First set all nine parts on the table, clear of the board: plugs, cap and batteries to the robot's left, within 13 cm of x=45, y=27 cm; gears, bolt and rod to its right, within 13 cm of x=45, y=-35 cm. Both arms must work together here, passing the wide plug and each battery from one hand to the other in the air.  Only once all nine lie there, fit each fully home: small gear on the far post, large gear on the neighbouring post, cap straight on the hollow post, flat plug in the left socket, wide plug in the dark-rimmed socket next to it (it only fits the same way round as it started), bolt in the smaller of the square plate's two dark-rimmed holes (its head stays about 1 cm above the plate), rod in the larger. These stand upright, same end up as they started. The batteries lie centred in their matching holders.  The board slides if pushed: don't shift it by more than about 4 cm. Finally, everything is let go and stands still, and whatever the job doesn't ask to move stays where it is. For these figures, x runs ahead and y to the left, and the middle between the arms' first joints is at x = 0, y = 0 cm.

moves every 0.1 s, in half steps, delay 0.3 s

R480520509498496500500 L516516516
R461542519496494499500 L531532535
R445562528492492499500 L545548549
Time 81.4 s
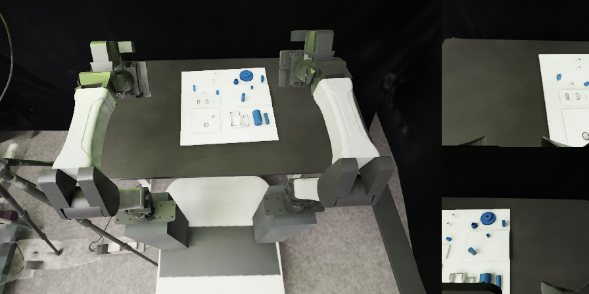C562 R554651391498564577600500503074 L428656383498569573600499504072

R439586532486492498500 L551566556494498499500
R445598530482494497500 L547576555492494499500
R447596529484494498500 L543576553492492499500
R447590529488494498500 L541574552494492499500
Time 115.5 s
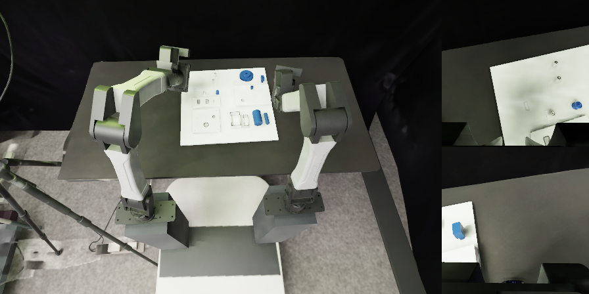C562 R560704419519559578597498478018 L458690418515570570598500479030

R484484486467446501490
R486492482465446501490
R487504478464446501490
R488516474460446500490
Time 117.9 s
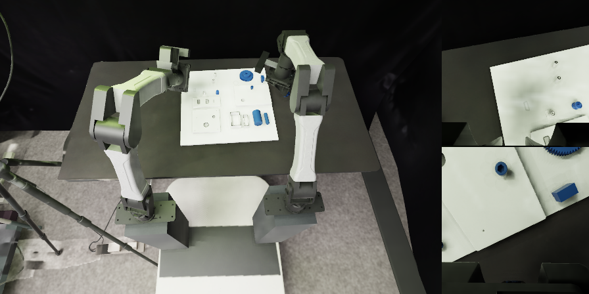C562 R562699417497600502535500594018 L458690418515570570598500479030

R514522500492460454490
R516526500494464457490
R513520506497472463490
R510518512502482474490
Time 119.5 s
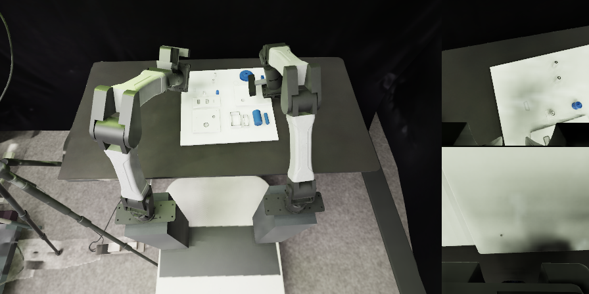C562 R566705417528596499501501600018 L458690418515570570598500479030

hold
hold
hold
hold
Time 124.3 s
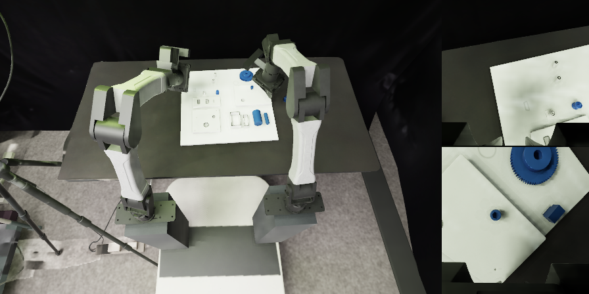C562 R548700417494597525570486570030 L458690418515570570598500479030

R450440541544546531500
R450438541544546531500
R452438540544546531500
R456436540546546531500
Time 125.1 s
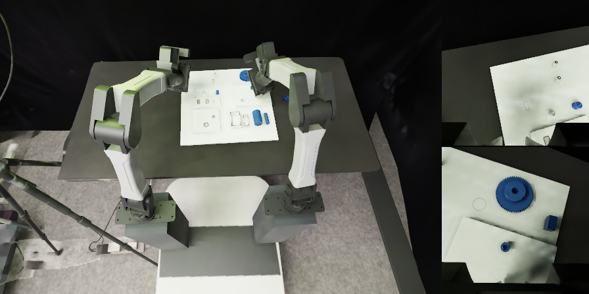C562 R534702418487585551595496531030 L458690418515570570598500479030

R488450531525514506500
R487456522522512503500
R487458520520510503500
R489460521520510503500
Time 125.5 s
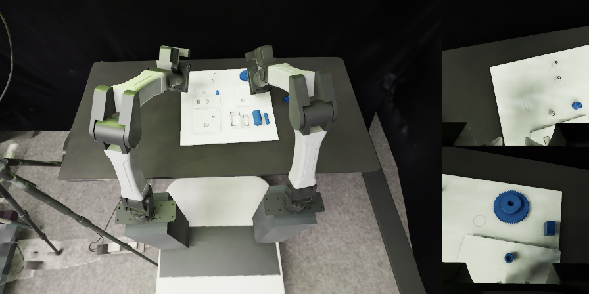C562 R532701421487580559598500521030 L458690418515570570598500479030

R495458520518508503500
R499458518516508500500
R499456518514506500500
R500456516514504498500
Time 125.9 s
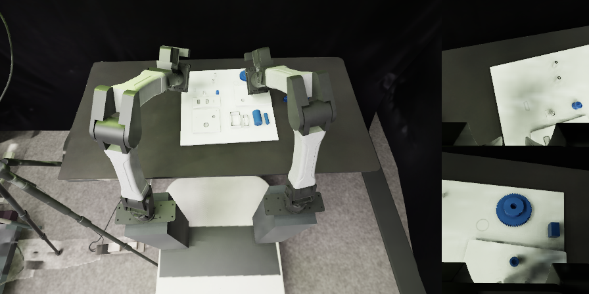C562 R530702422488578561598501518030 L458690418515570570598500479030

R500456514514504498500
R500456514514504498500
R500458514512502500500
R500464512510502499500
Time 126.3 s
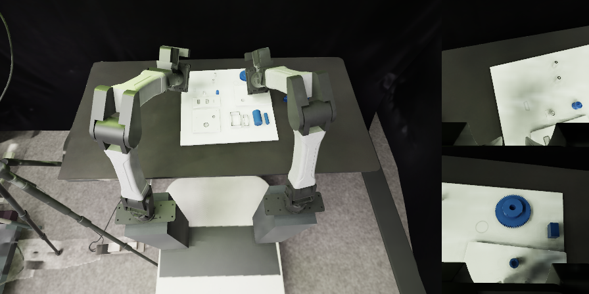C562 R530702422488578562599501517030 L458690418515570570598500479030

R501476508506502501500
R501490504
hold
hold
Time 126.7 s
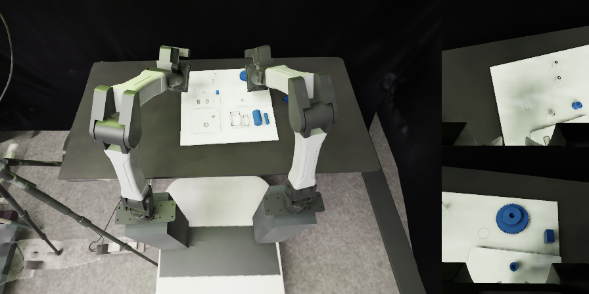C562 R530697424490574566599500516030 L458690418515570570598500479030

hold
R498504512 L497502504502500500500
R497508520500498500500 L497502504
R496512526 L497504506
R499522522 L495504503
R500540514494498497500 L495506503
R503550508492498497500 L496506501
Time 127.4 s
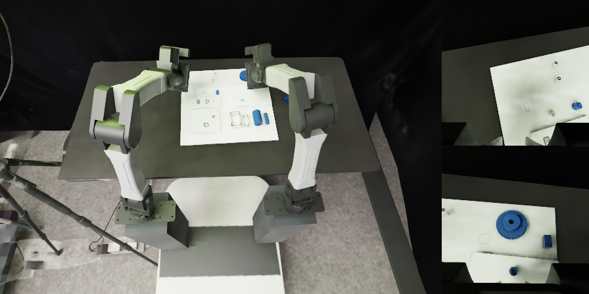C562 R529694426489572569599500515030 L458690418515569571598500479030

R503546507492498497500 L496506501
R503544508494498499500 L496506501
R501540510 L496506501
R500536512 L496506501
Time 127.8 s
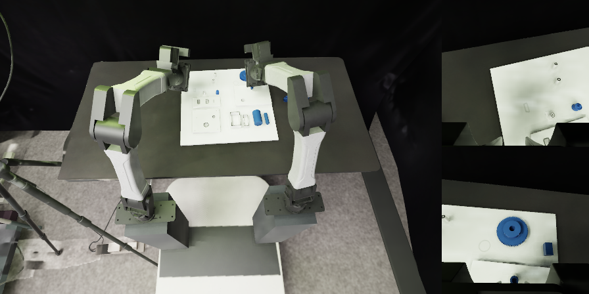C562 R529696428489573568599500515030 L458690419515569571598500479030

R501534508 L496506501
R501530506 L496502499
R499528506
R499528504
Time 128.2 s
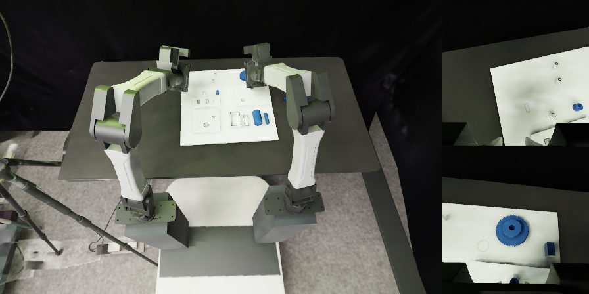C562 R528698429489573568599500515030 L458691419515569571598500480030

R499528504
R502526502
R502518500
R502504502
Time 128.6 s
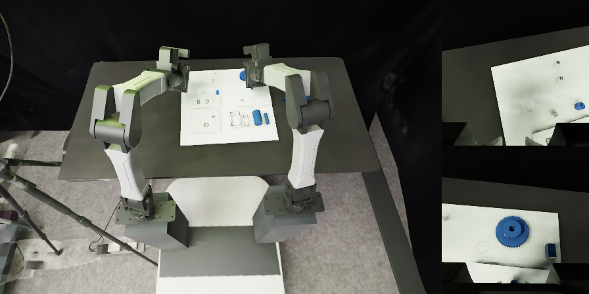C562 R528699429489573568599500515030 L457691419514569571598500480030

R502496502
R502494502
hold
hold
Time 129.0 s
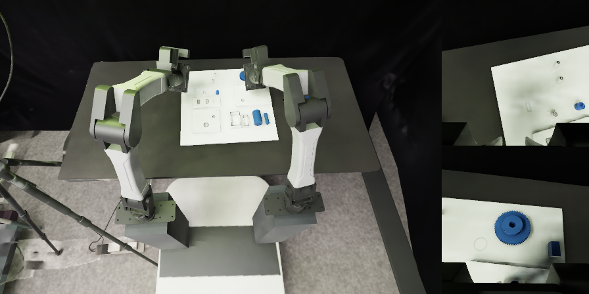C562 R528701429489574566599500517030 L457691419514569571598500480030

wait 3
R500498500500500500470
R500498500500500500470
R500498500500500500484
R500500498500500500491
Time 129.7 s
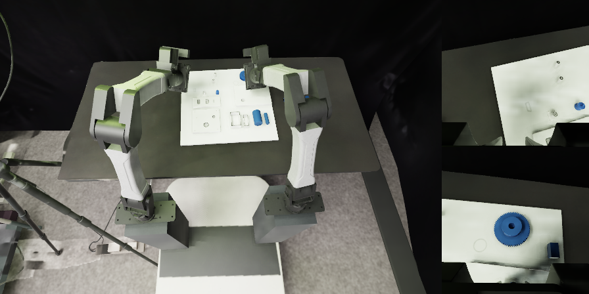C562 R528701429489574567599500516017 L457691419514569571598500480030

R500498500500500500491
R500500498500500500491
R500492498
R500486498
R500482498
R500476498
R500470498
R500468498
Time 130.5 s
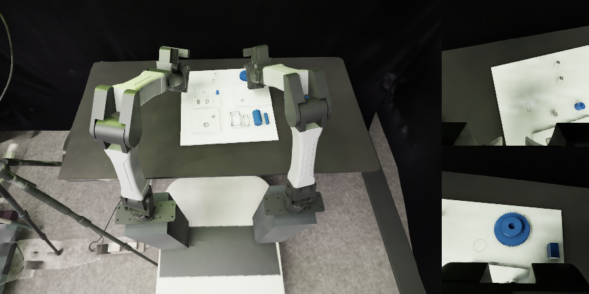C562 R528701430489574567599500516010 L457691419514569571598500480030

R500464498 L528504502
R500462498 L556508504
R514448488502502500491 L578512505
R527434480 L596516508500502498500
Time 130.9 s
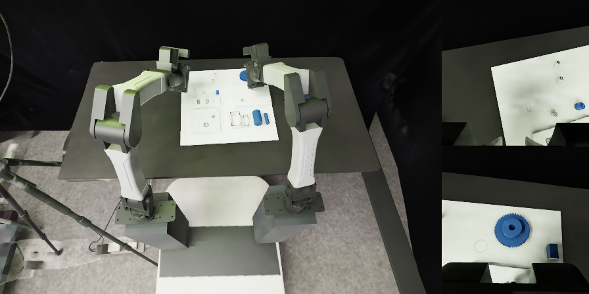C562 R528700430489575566599500517010 L457691419514569571598501480030

R550440465504506501491 L597520512
R570456451502508498491 L589518517
R580486437498510498491 L584514518
R578508433494508497491 L586512519502494498500
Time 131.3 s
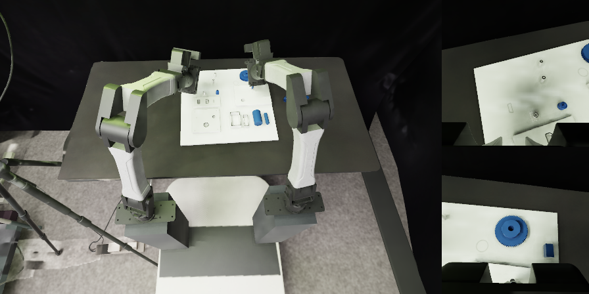C562 R531693429489573567599500515010 L470693417517570569597501475030

R572514436494506499491 L587514515
R569506441498506500491 L587518513500496498500
R566496447502504500491 L558518506
R566490449504504501491 L530516504496494501500
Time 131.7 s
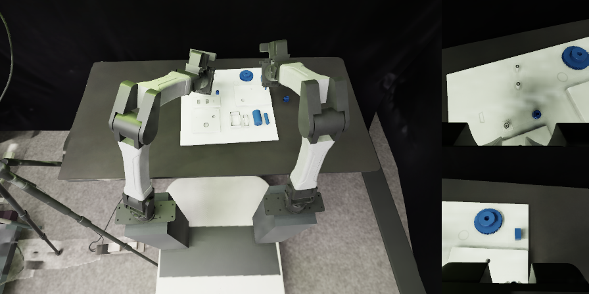C562 R545692420494575566600500509010 L484695419518569571597501475030

R568492449506504499491 L508514503496494501500
R566496449504504499491 L501510504496494501500
R542498464 L502512502496494501500
R531512470502500500491 L502514502496496501500
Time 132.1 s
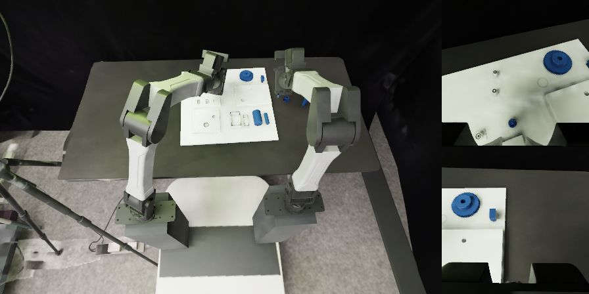C562 R557691412498575566600500504010 L491695420518568571597501474030

R524524473 L502512500
R525534467500500500491 L500510498
R520536475 L500506498
R510528487
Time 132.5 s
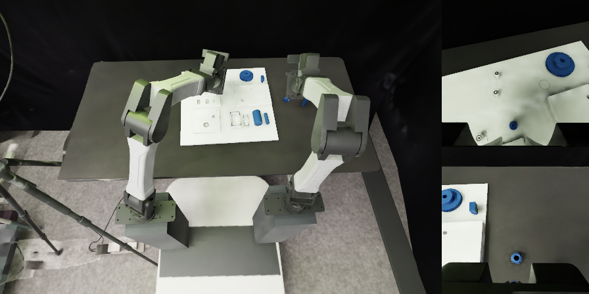C562 R564692407499574567600500501010 L491696420517569571597501476030

R500520498506496501491
R498520500506496501491
R501524496
R499530492
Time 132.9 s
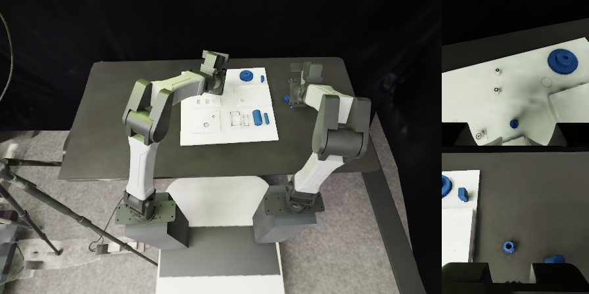C562 R567697404500575566600500501010 L491697420516570570597501477030

R499534490
R499536490
R499534490
R499530490
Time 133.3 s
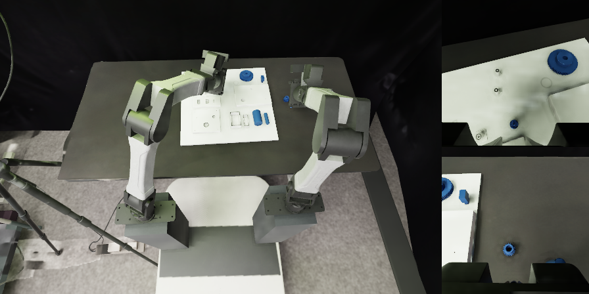C562 R568698405499573569600500501010 L491697420516569570597501477030

R500524488
R500522488
R498522488
R498522488494500501491
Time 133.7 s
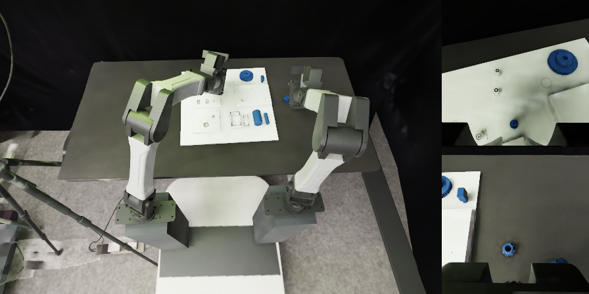C562 R568700405499572569600500502010 L491697420516569570597501477030

R498520488494500501491
R497514492
R499506494
hold
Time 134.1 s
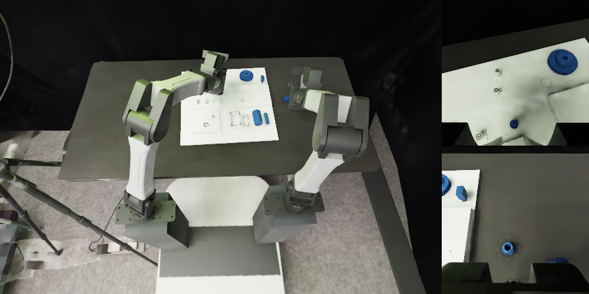C562 R568702404499573568600500502010 L491697420516569570597501477030

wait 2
R498502500 L503512510
L503522519
R498504500 L505528523
R498504502 L504520517
R498504502 L502512514
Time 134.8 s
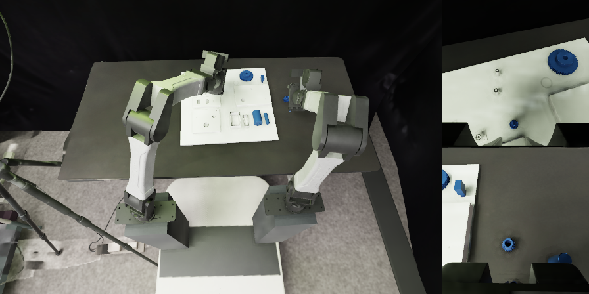C562 R568702403499574567600500502010 L491698421516570570597501477030

L503504519
L503502521
L501504518
L500508514
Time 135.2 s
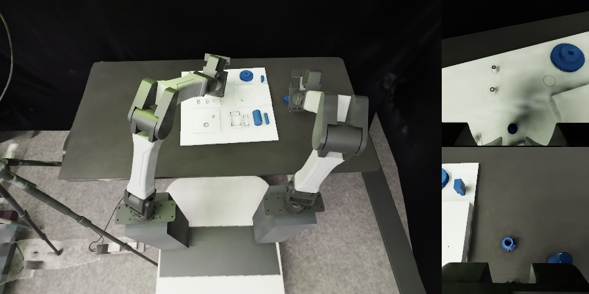C562 R568703403499574567600500502010 L492703422515571569597501477030

L500510514
L502510514
L502506512
L501500510
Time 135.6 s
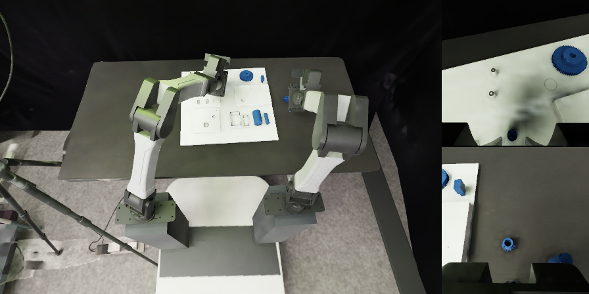C562 R568703403499574567600500502010 L492705424515570570597501477030

L501494508
L501492508
L499492508
L499494508
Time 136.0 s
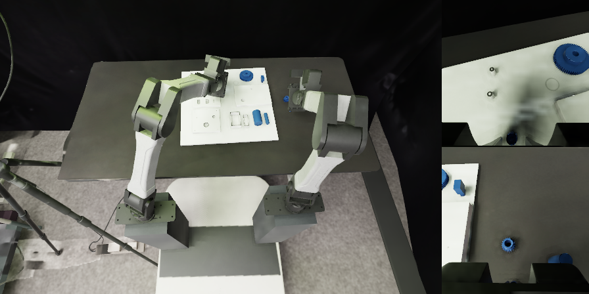C562 R568703403499574567600500502010 L492706424515570569597501477030

L499496504
hold
hold
hold
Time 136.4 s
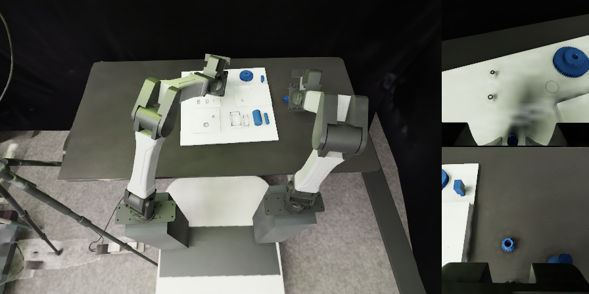C562 R568703403499574567600500502010 L492705426516569570597501477030

hold
R500500500498502500516 L500502498498500500470
R500500500498502500516 L500502498498500500470
R500500500498502500515 L500502498500500500483
R500498500 L500502498500500500491
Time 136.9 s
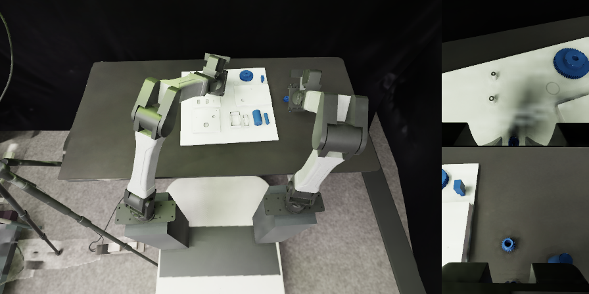C562 R568703403499574567600500501019 L492705426516569570597501476014

L500502498498500500491
L500502498498500500491
hold
hold
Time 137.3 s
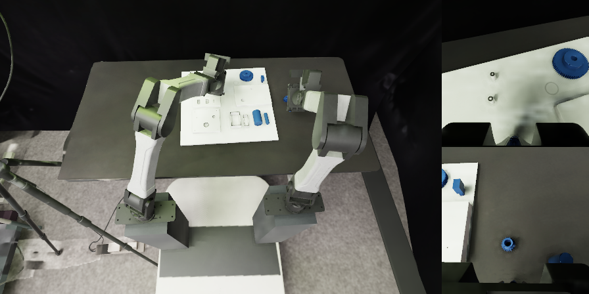C562 R568703403499574567600500501024 L493705426517569570597501476010

R500496502
R500494502
R500474500
R501454496 L498502498
R501434492 L496488497
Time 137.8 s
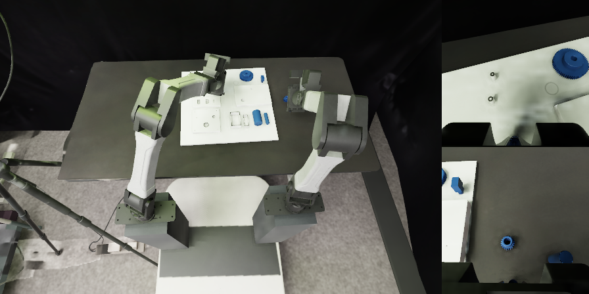C562 R568704403499575566600500501024 L493705426517569570597501476010

R501420490506498499500 L496474497500500500491
R484434516514496500506 L490450499
R466458540518492501506 L482428499
R449482557520490501500 L455430502502494500491
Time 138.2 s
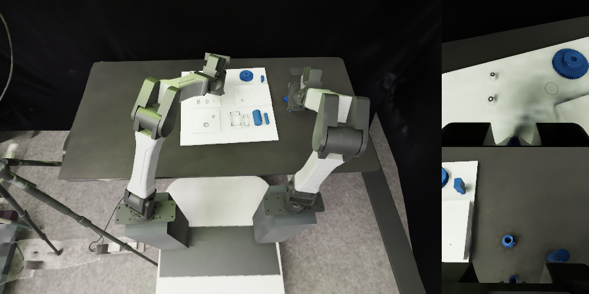C562 R568698402499576565600501501024 L492704426517570570597501476010

R443490573524490501500 L431430504506490499491
R448490583526492502500 L414438506508486499491
R453484590530494502500 L407454501508488499491
R454476594534496503500 L409472497506488501491
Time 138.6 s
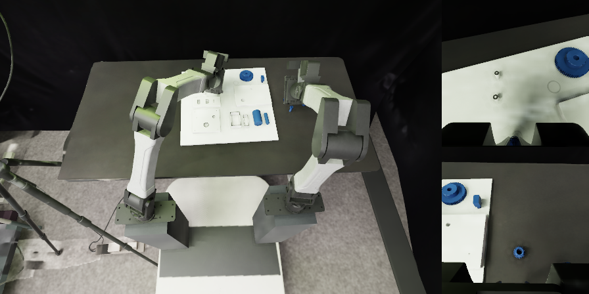C562 R561695407495572570600501506031 L488701426515572568598500478010

R452474596536496503500 L414480496504490501491
R450474596536494503500 L419476498506492499491
R448474594534494503500 L419468502508492499491
R453486586532494503500 L419462504512492498491
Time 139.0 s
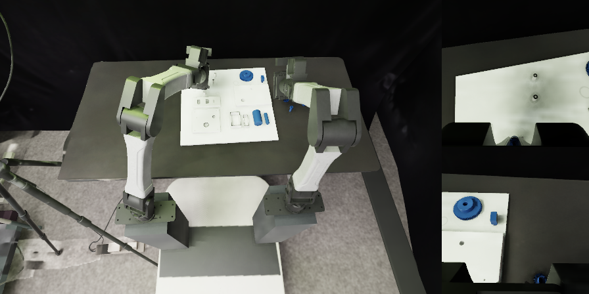C562 R552696418491565576599501511031 L473699426508572569599501487010

R458498581528496502500 L420460507512492498491
R474498557522498501500 L421462505512492500491
R489492537516500500500 L422466505512492500491
R499478522514502502500 L421468503512492500491
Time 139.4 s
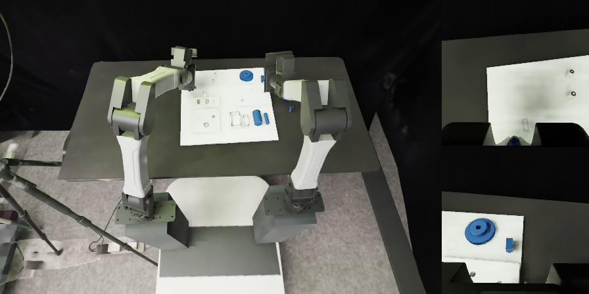C562 R543698430487556582599500515031 L457700427503573568600501495010

R503474521514502502500 L421470503510492499491
R502478516512502502500 L447468502510496501491
R502480514510500501500 L459480502510498501491
R502484512508500501500 L469492502512500502491
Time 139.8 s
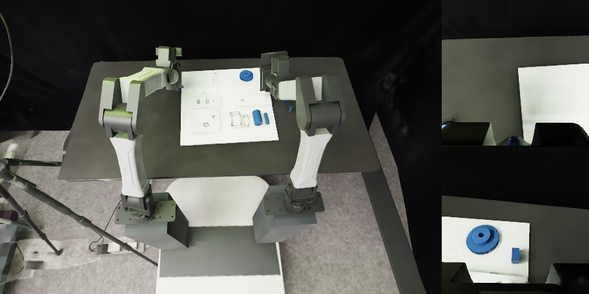C562 R542699432487554583599500515031 L445700427499573569600501501010

R501490506 L472500500510500499491
R501492504 L478506501510502499491
R500496502 L481504503510500501491
L489506505510502501491
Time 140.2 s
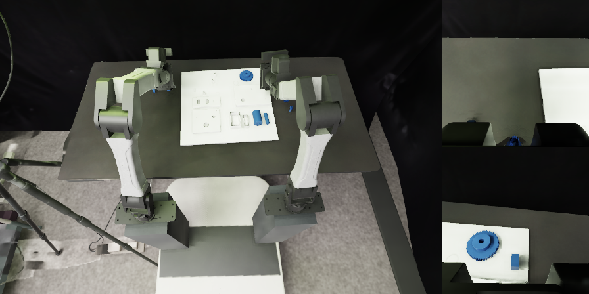C562 R542697434487550585599500515031 L439702427497572569600501503010

L498510502508502501491
L498516502506502501491
L498520500
L496524497
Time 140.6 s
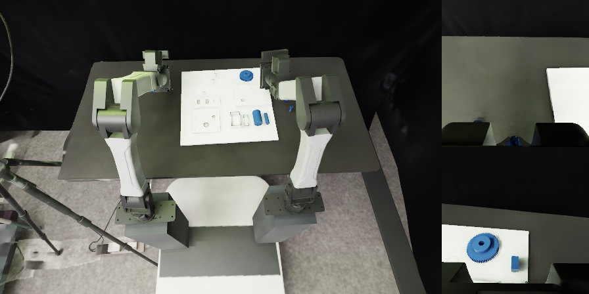C562 R542697434487550586599500515031 L437703428497570571600501504010

L497528495
L497524493
L497516493
L495510493
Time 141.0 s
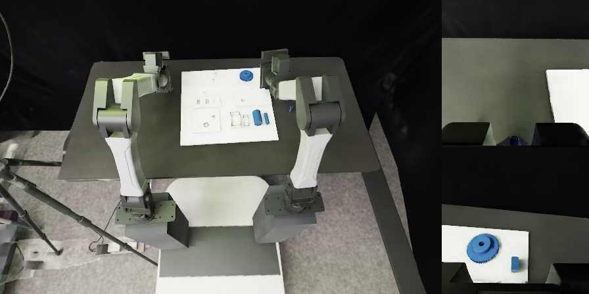C562 R542697434487550586599500515031 L437704428497569572600500504010

L497508495
L497510493
L495510493
L497508493
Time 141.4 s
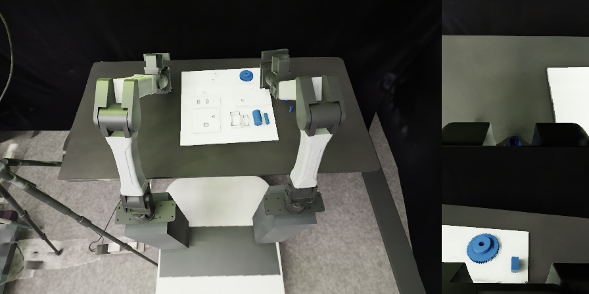C562 R542697434487550586599500515031 L437705428497569572600500504010

L496502497
hold
hold
hold
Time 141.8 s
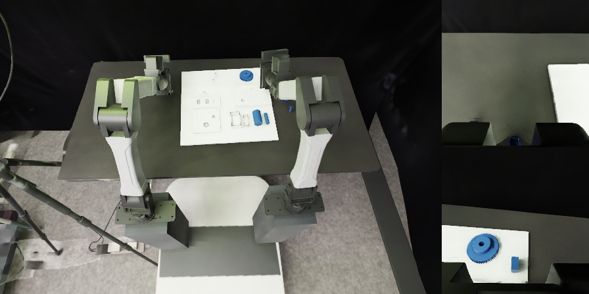C562 R542697434487550586599500515031 L436707428497569572600501503010

hold
R498512516500502500500 L500498498498500500517
R497524534 L500498498498500500517
R496534540500504498500 L500498498498500500516
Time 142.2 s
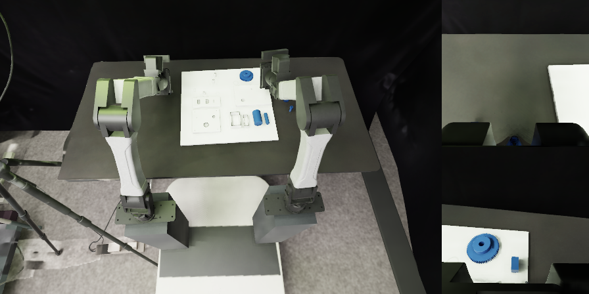C562 R542697434487550586599500515031 L436707428497569572600501503010

R497548534
R499548518 L503480494
R498538514 L503464492
R496526514 L503452494
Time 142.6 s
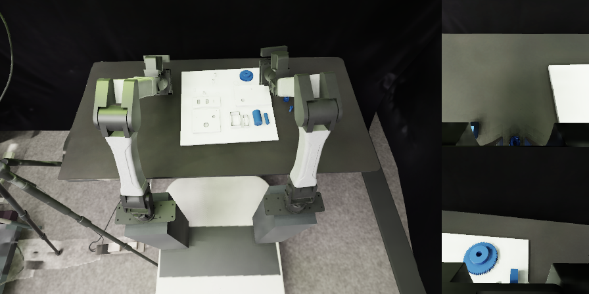C562 R542698440488549586599500514031 L436707428497569572600501503025

R496514514 L504446501
R496510512 L505436509510500499500
R497510508 L506436511510500499500
R497512506 L506438513510500499500
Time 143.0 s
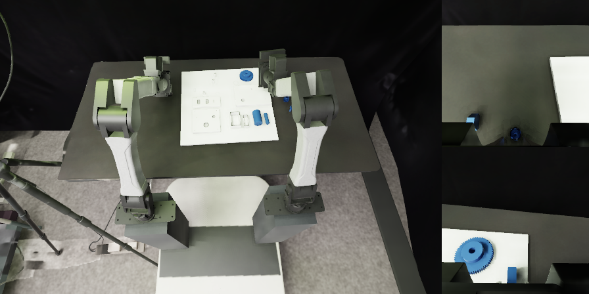C562 R542702441488551586599499514031 L436707425497572569600501503025

R497514504 L506438513510500499500
R496514501 L506438513510500499500
R496510501 L506438513510502499500
R496504499 L506436513510502499500
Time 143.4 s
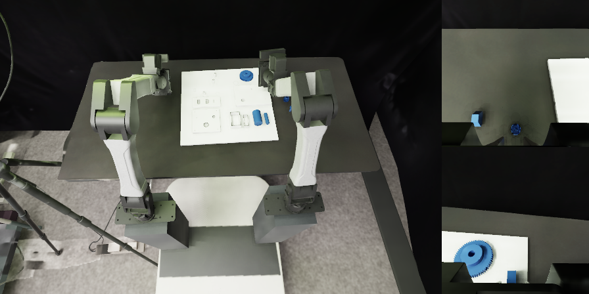C562 R542702442489549586599499513031 L436704424497572569600501503025

L508442515510500499500
L508448515510500499500
L506454515510500499500
L506458515510500499500
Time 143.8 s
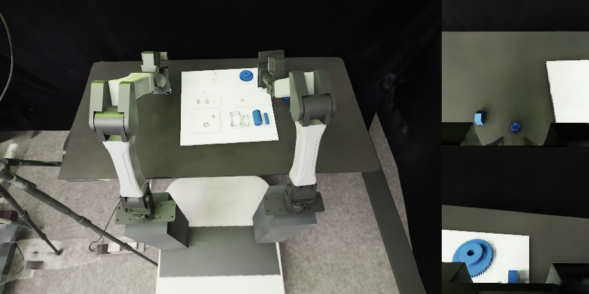C562 R542704442489549586599499513031 L436701424497572569600501503025

L506456515510500499500
L506456515510500499500
L504460515510500499500
L502470512508500499500
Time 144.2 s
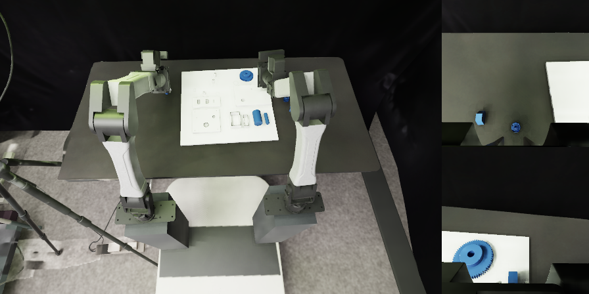C562 R542703442489549586599499513031 L436700424497572569600501503025

L503488507
L502502502
L502508498
L502508498
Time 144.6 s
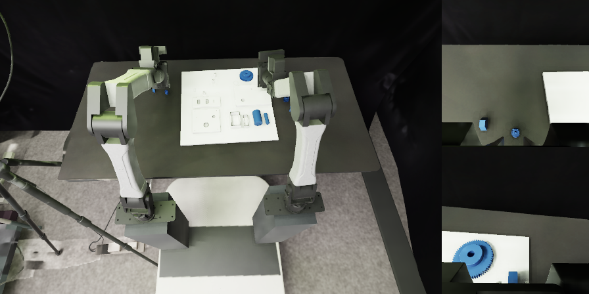C562 R542703442489549586599499513031 L436694426497569573600501503025

L502508498
L502508498
L502508498
L502508498
L500508498
L502508498
L502508500
R500502498498500500470 L518506490500516498500
R500502498500500500470 L533506481503532496500
R500500500500500500484 L546504472505544495500
R500500500500500500491 L553496467507552495500
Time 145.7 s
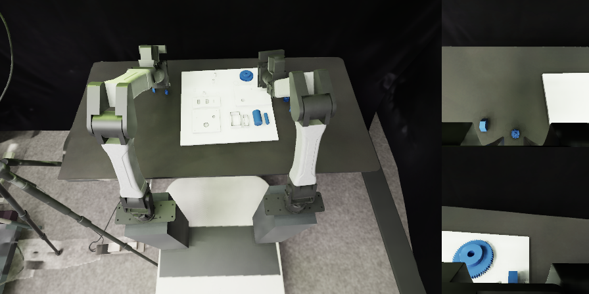C562 R542704442489549586599499513017 L436694426498569573600501503025

R500500500500500500491 L557478472511556494500
R500500500500500500491 L558468478517558492500
R500484500 L560468478517558492500
R500468500 L558474474515558492500
